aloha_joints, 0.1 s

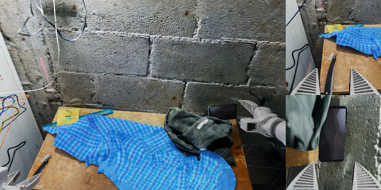R joints -31 -63 -64 -66 -13 13 19, 784 -403 123, 82 21 -53, 52 11 84, 86. L joints 144 41 -43 -139 -62 39 8, 422 413 89, 80 -3 -60, -3 -100 0, 69. Camera -12 -16 917, 73 5 -68, 8 -100 2
[2.507, 0.712, -0.758, -2.423, -1.075, 0.672, 0.143, 0.58, -0.543, -1.105, -1.125, -1.154, -0.233, 0.221, 0.325, 0.72]

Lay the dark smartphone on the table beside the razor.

[2.507, 0.712, -0.758, -2.423, -1.075, 0.672, 0.143, 0.58, -0.526, -1.054, -1.135, -1.094, -0.236, 0.226, 0.338, 0.73]
